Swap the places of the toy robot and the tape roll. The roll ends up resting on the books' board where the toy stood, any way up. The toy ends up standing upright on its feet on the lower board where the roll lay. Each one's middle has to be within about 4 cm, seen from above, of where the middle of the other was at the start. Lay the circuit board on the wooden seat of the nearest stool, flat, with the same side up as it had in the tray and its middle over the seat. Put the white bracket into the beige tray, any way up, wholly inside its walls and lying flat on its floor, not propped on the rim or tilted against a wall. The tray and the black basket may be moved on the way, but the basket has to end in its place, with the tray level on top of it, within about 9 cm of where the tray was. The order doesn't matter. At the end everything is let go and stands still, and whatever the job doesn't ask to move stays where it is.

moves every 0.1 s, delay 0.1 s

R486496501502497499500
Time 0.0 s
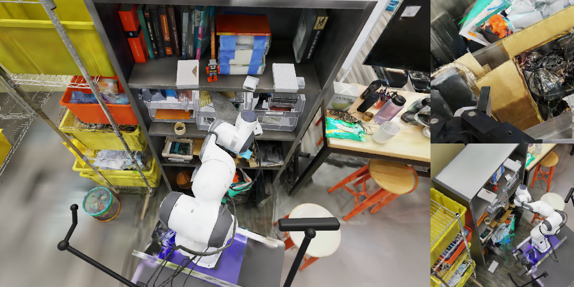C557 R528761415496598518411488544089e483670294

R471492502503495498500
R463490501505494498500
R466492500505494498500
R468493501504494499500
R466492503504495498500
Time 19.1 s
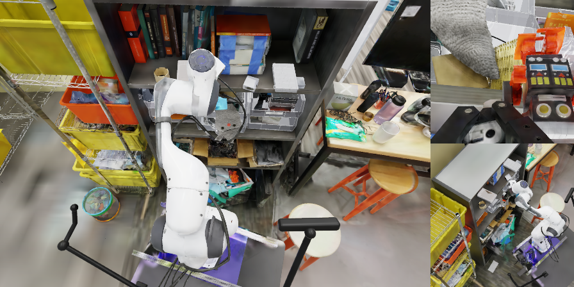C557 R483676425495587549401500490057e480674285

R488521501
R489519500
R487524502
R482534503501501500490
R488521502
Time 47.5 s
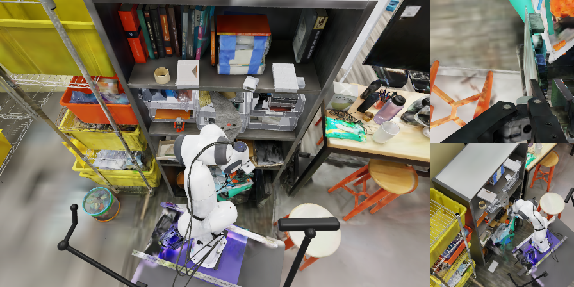C557 R560836406521598502532491594015e494685367

R620514454504539481490e544535536
R609514442504537482490e549537529
R597514432505534482490e553538521
R583515428505531483490e554538513
R568516426505528485490e553537505
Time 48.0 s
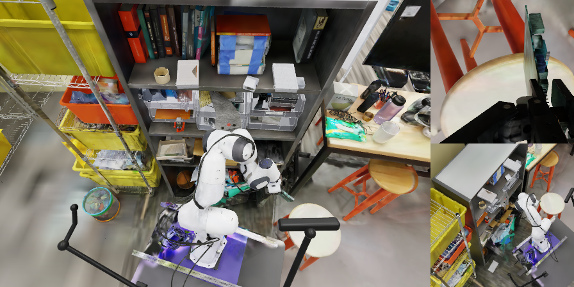C557 R610841375548587488574467558015e515701378

R554515430504524487490e548534500
R541514438503519489490e540530496
R528512448503515491490e533525494
R518511463503511494490e524519494
R509507479502506496490e514511495
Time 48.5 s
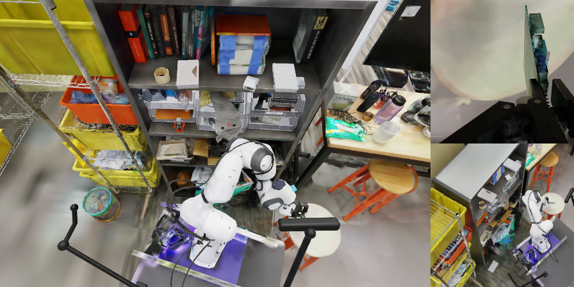C557 R631847342557578474582449527015e535714377

R503504494e505505499
R499503501
R498502500
R499502498
R499502498
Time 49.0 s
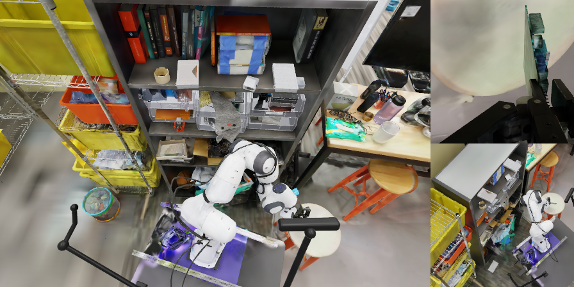C557 R631847342558578474581448526015e537716376

R499502498
hold
hold
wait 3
R513508503
R525515505
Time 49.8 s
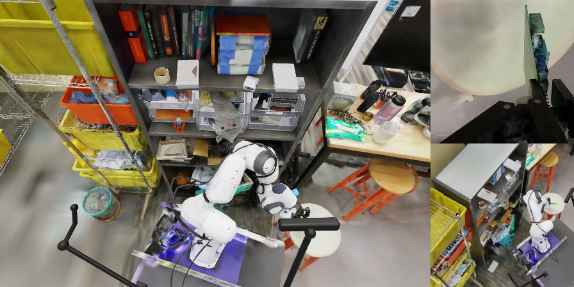C557 R634850342558577474581448526015e539720376

R531519505
R529518504
R528517506
R527517506
R521519503
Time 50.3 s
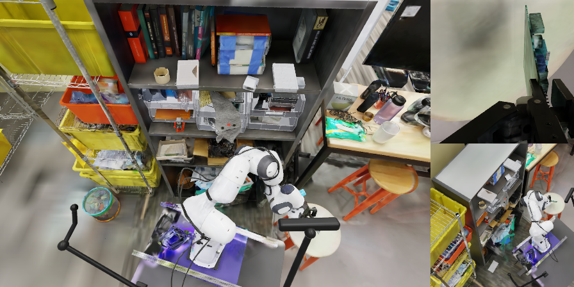C557 R648859345558577474581448526015e544731376

R514521502
R507519502
R502515502
R500506500500501501514
R499504499500501501505
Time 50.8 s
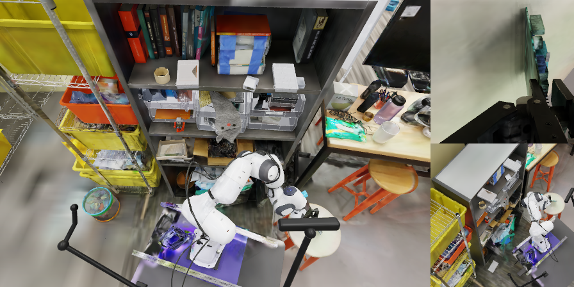C557 R651865345558577474581447526015e546739376

R498504499500501502505
hold
hold
hold
hold
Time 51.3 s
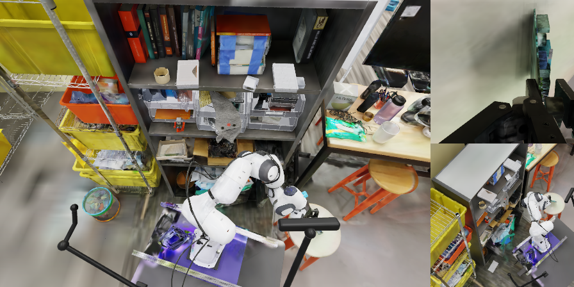C557 R651866345557578474582449525020e546739377

hold
hold
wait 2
R500508499500500500521
R499516499500500500521
R496523497500499499536
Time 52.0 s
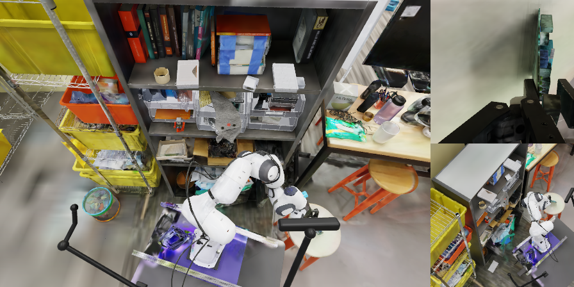C557 R650870344556578473582449526038e546742376

R493524496500499499526
R488521495500500499522
R487519496500500499512
R492510499
R490506497
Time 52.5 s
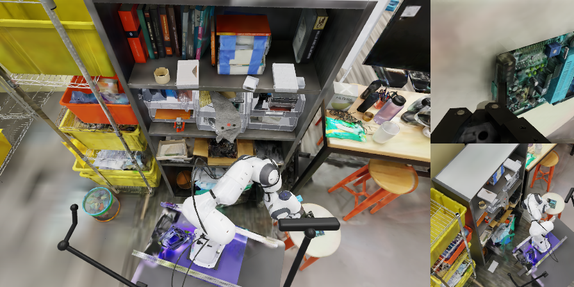C557 R645879342557578474582449526065e547748376

R488504497
R485506496
R492503498
R495501498
R494500498
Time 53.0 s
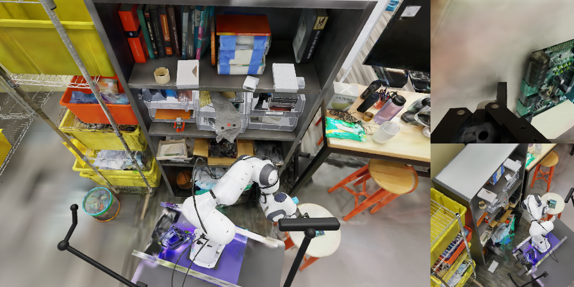C557 R640881341557578473582449526065e547749376

R492500498
R492500498
R493500498
R493500498
R494500499
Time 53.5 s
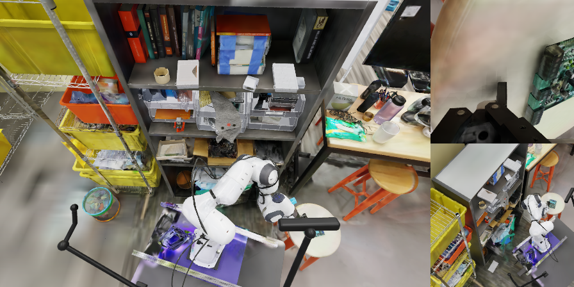C557 R636881340557577473582449526065e547748377

R497500500
hold
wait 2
R495477501500499501500
R491453502500498502500
R476448513501495508500
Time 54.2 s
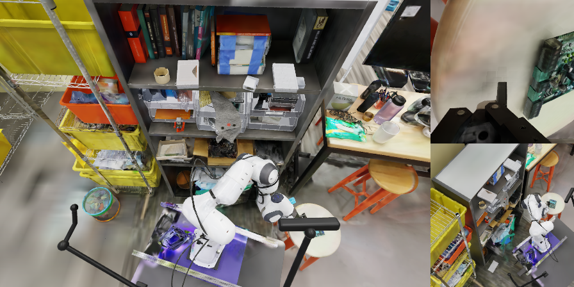C557 R634872340558578474581449527065e546740376

R465461523501491512500
R464481525501490512506
R469488520500491510506
R474492519500492509506
R484494512500496505500
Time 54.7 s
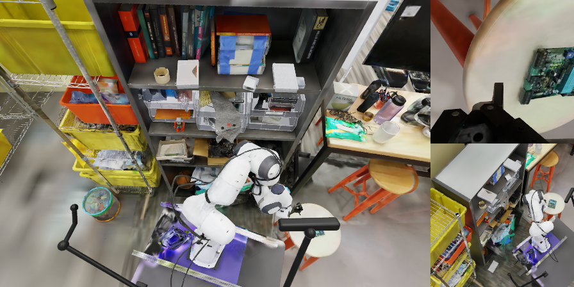C557 R619859352545588484584465541070e541714371

R482493512500496506500
R478493515500493508500
R472488522501491510500
R483490512501495506500
R484494510500496506505
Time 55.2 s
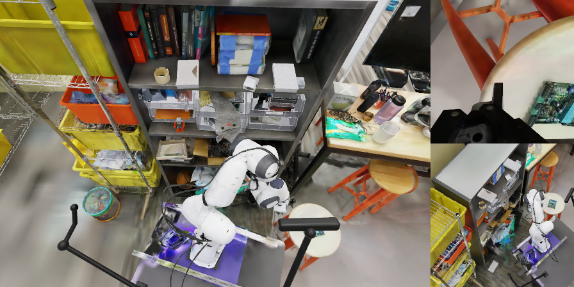C557 R608854361534593490583475550071e535701367

R478495515500493508505
R471489523501492511500
R483490513500495507500
R484494510500495506500
R478495515500493507500
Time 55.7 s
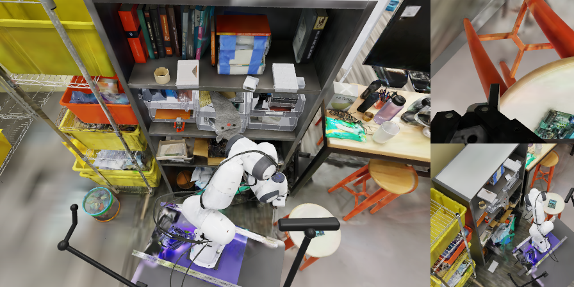C557 R598851368524597493579485559076e531693362

R471489522501492510500
R483490513500496507500
R484493510500496506500
R478494514500492507500
R471488522501491510500
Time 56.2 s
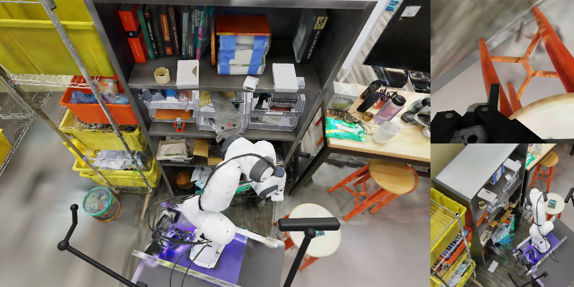C557 R585846379509600497571496570076e527687357

R483490512500496506500
R485491509500495506507
R478491513500492507507e494491490
R471484520501491509505
R483488511500494505500
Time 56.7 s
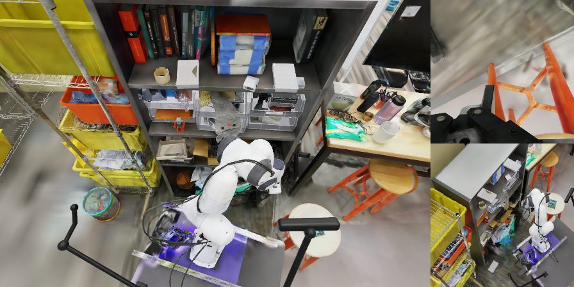C557 R575839386498600498562503579083e523681352

R476486513500492506500
R465479520500487509500
R455465527501484511500
R459462523501484509500
R462464517501483507500
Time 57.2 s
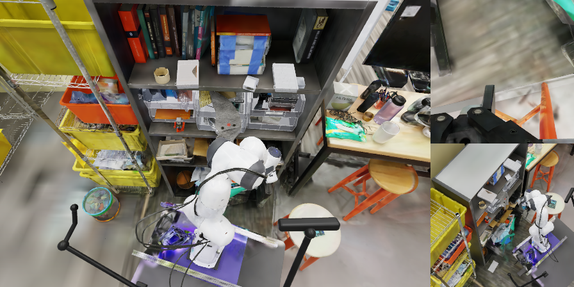C557 R558826396485599497540509591083e513674343

R461463517501483506500
R462458515501483505505
R463456512501483504505
R466455509502483502506
R467454507502483501500
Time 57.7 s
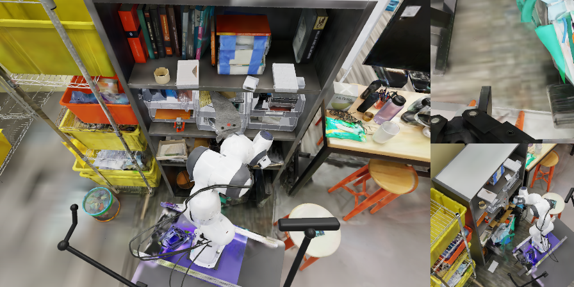C557 R539804404480598493506508599088e497668330

R468453504503483500500
R470452503503482499500
R472451501503482497500
R472451500503483497500
R472450500503483497500
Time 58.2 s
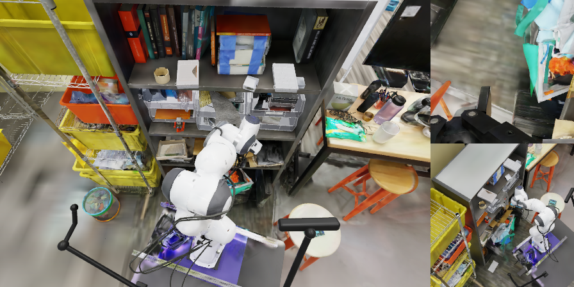C557 R523775406488599494469502595088e481668310

R473450499503483498500
R472451500503483497500
R472451501503482497500
R472451501503482497500
R473450501502483498500
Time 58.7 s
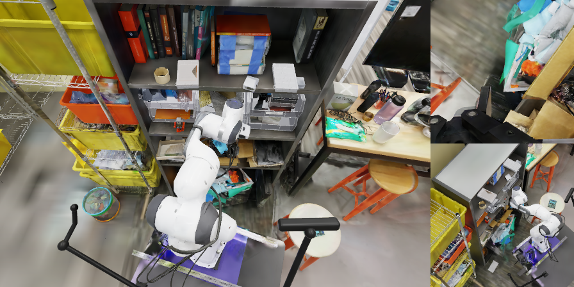C557 R510751407495600498442499582088e475671295

R474450500502483498500
R473450501503483497500
R473451501503483497500
R472451500503482497500
R472451503503482497500
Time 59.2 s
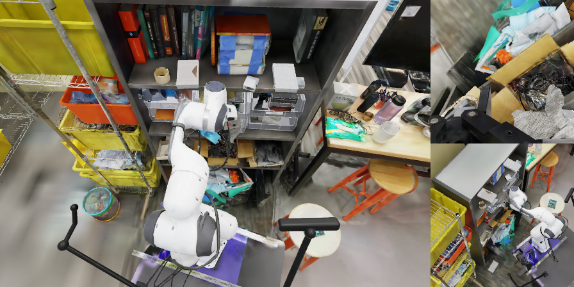C557 R495722408502600505417499555088e475673288

R472451504504483497500
R471452506504484498500e513496504
R471453509504485498500e513494508
R469455513504485498500
R469456516505485498500
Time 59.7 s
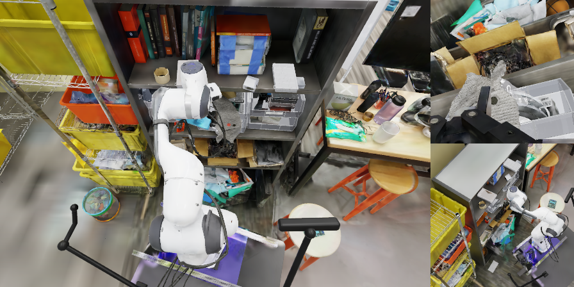C557 R481699412504599515405500530088e479672289

R468457518506487498500
R468457519506488499500
R466460522507488499500
R466461525507488499500
R466463528508489499500
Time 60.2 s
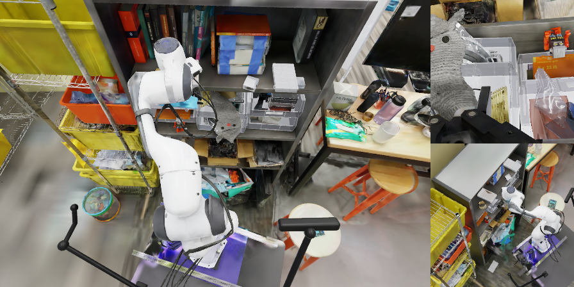C557 R462674424502595531400500505088e481669301

R466464530508490500500
R466466532508491501500
R465468533509492501500
R464469535509493501500
R464470535509493501500
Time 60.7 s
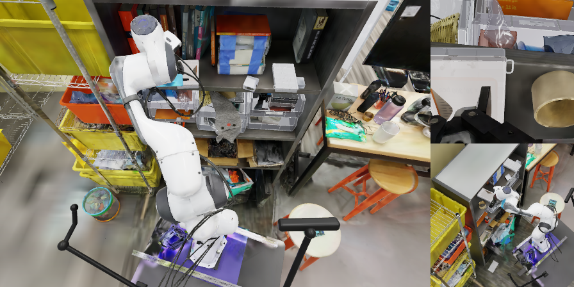C557 R444657441495588547401500489088e481667315

R479483521505496501500
R495496506
R501502497
R498500498
R499502500
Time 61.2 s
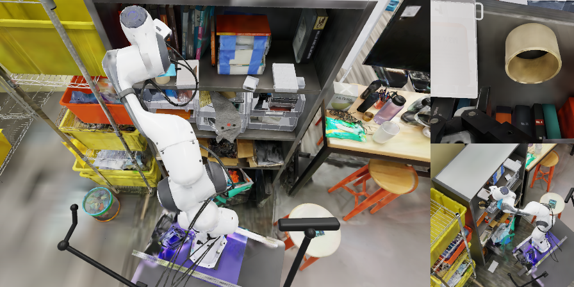C557 R441654445494586550401500487088e481667321

R499502501
hold
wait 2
R498513507
R497526514
R498531518
